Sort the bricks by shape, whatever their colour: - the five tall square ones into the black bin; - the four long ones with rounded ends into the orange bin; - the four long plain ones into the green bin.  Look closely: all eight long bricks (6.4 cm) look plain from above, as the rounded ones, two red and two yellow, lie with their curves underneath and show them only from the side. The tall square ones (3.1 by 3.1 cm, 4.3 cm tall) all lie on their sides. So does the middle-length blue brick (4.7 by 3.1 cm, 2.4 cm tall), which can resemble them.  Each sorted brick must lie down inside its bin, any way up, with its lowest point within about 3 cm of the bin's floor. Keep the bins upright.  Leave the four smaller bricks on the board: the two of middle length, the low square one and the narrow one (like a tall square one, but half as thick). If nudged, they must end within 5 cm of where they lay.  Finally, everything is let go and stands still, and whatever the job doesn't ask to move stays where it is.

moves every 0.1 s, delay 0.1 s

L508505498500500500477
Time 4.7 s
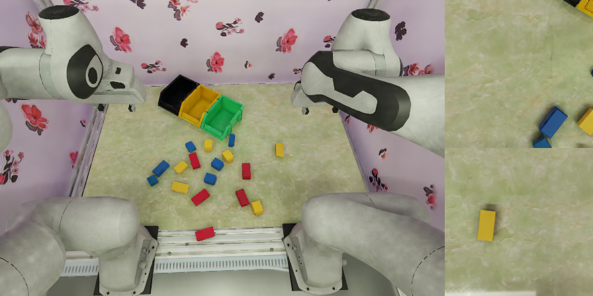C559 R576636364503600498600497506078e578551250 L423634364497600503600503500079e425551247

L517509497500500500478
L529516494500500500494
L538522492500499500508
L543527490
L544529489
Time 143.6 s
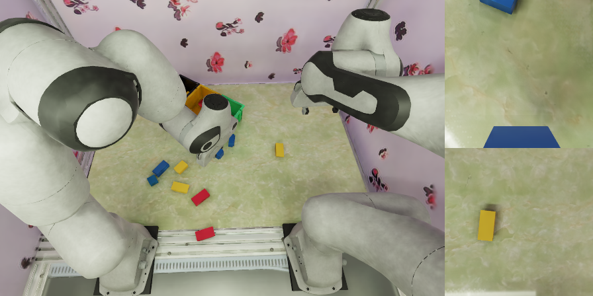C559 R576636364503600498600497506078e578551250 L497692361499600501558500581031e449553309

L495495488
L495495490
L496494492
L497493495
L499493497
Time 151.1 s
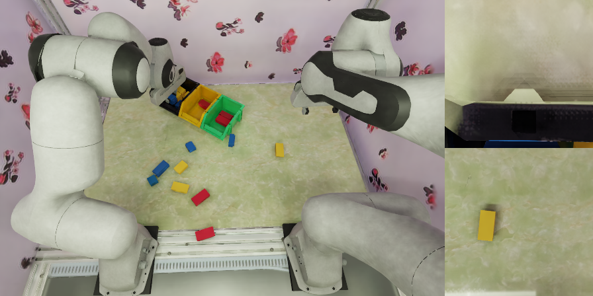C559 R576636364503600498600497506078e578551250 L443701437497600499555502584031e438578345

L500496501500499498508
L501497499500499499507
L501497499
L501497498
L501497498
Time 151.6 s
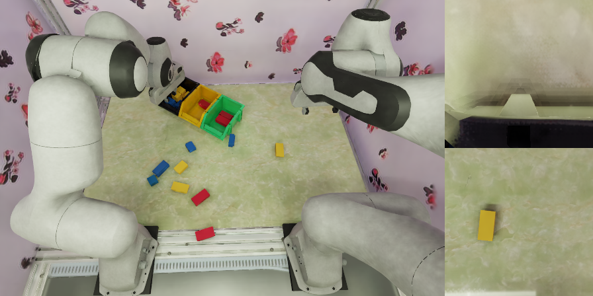C559 R576636364503600498600497506078e578551250 L443701438499600500554501584037e436578345

L501497498
L500498498
L500498498
L500499497
L500499497
L500500497
L500500497
L500500497
L500500497
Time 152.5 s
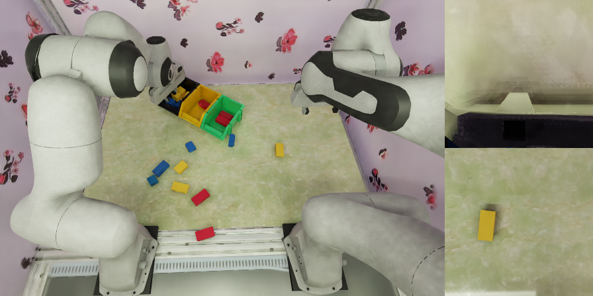C559 R576636364503600498600497506078e578551250 L443700438499600500554501584037e436578345

L500499498
hold
hold
hold
hold
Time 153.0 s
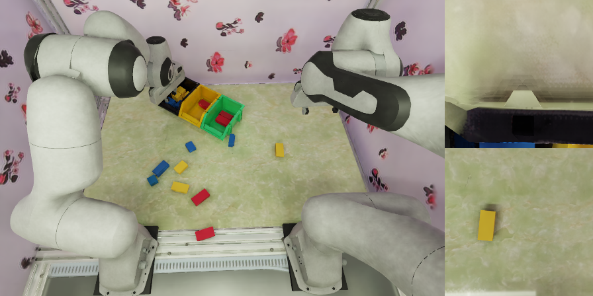C559 R576636364503600498600497506078e578551250 L443700437499600499554501584037e436577345

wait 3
R498508500500500500478 L501492501
R496516501500501500478 L503484502
R492528502500502500492 L506478503
R489538504501503501510 L508476505
R486545505500504501500 L506480504
R484548506500504501500 L503485503
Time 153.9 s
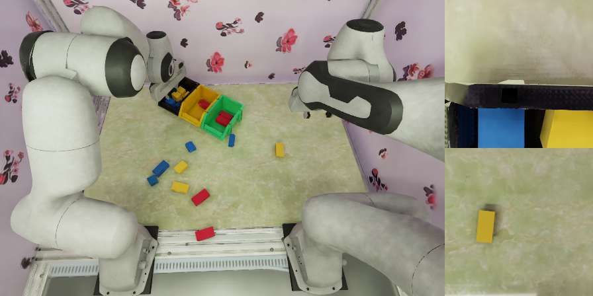C559 R576642364503600499600497505055e578550252 L445694438500600499553501585037e437575343

R483549506500504502500 L495483498
R482548506500504502500 L488479494
R483544506499505502500 L480472487
R484540505499505502500 L474466481
R485535506500504502500 L472466478
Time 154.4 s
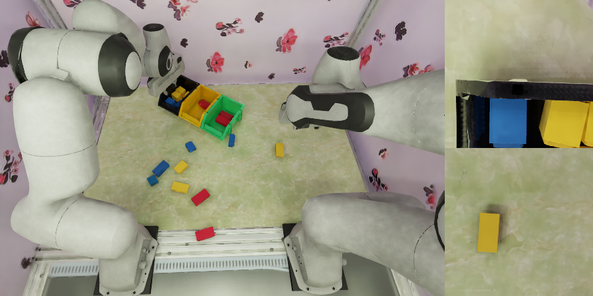C559 R572658364503600500600497501055e577546263 L444687437500600499552501585037e436570339

R486534506500504502500 L470465476
R486534505500504502500 L469466475500503500500
R487533504500504502500 L470468476500504501500
R487534504500504502500 L469468477501504501500
R487535504500504502500 L468468477501504501500
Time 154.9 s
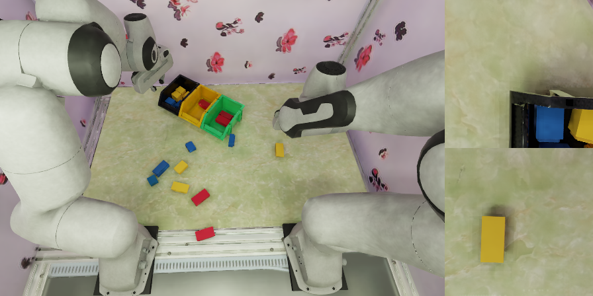C559 R570669365502600500600498498055e577544276 L434674429501600499551501586037e432560329

R487534503500504502500 L469470478500503502500
R487535503499504502500 L468469477500503502500
R488536503499504502500 L468467477500504502500
R489534503500503501500 L469469478501504503500
R490526503500503501500 L468468478501504503500
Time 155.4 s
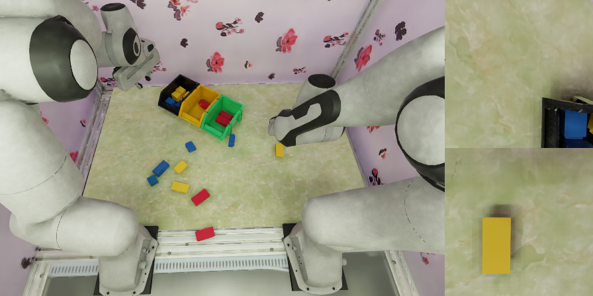C559 R567680366501600500600499496055e576544288 L425662421502600499551500586037e427553318

R492517503 L467467477501504503500
R494509504 L468469479500504503500
R495504505 L467468478500504503500
R495502506 L467468479501504503500
R495502506 L469470480501504504500
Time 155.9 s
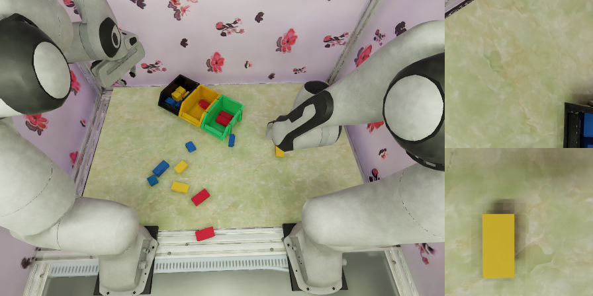C559 R566685365501600499600499494055e575545295 L415651413502600499551500586037e424548307

R495502505 L476478485501504504500
R496503504 L479481487500503504500
R497503502 L481484489500503504500
R499503501 L480486491500504504500
L480487492500504504500
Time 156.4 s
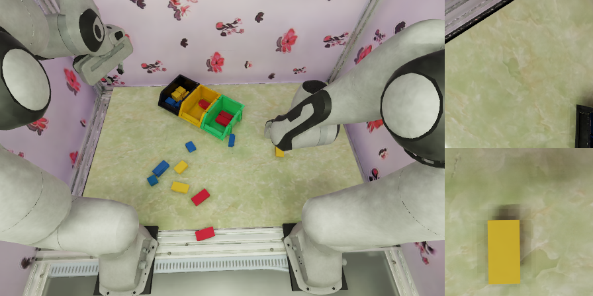C559 R565685367500600500600500493055e575545296 L409642408502600499551499586037e422546298

L482489493500504504500
L483490494500503504500
L485491495501503504500
L485491495501503504500
L484491495500504504500
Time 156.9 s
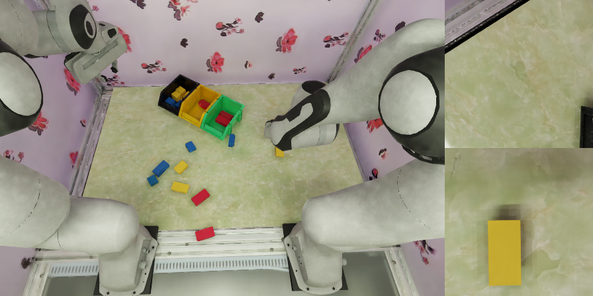C559 R565686367500600500600500493055e575545298 L406639406502600499551499586037e421545295

L485492495500504504500
L486494497500503504500
L488496498500503504500
L489497499500503504500
L490498499500503504500
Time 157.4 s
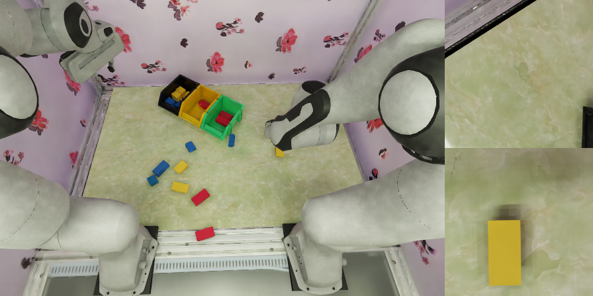C559 R565686367500600500600500493055e575545298 L404637404503600499551499586037e421545293

L490498500500503504500
L492498500500503503500
L495498501
L498498501
hold
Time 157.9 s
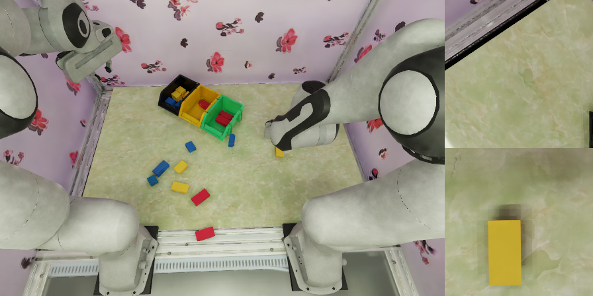C559 R565686367500600500600500493055e575545298 L402637404500600499554501584037e421545293

hold
hold
hold
hold
hold
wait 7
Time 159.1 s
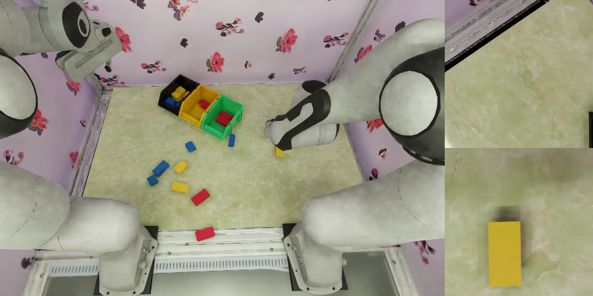C559 R565685367500600501600500493055e575546299 L402637404499600499554501584037e421545293

R499506501
R498512503
R497522507
R495532510
R494543511
R494550513
R495553514
R495554514497499500500
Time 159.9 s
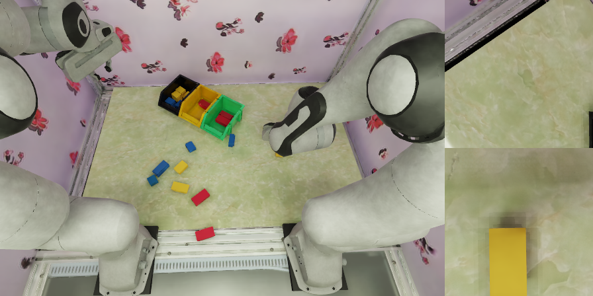C559 R564694368500600502600500493055e574548308 L402637404499600499554501584037e421545293

R496543512
R497532510
R497521508
R498514507
R498511506
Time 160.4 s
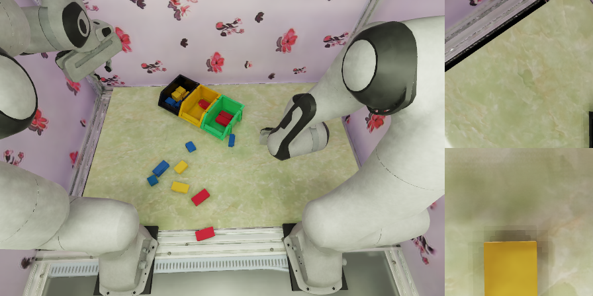C559 R563702370500600500600500493055e573553321 L402637404499600499554501584037e421545293

R498511505
R499511505
R499510503
R500507502
R500504501
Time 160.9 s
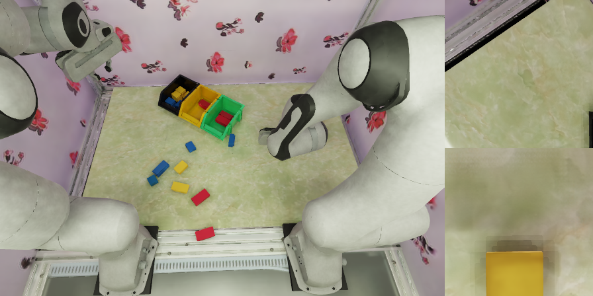C559 R563705371500600500600499494055e573555324 L402637404499600499554501584037e421545293

R500507501
R500511500
R500513500
R500514499
R499509500
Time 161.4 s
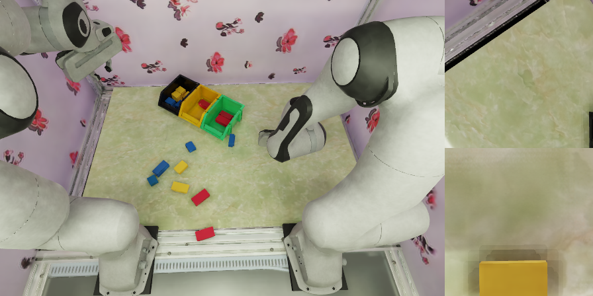C559 R563708371500600500600500494055e573558328 L402637404499600499554501584037e421545293

R499504500
hold
R499497500
R500497500
R500497500
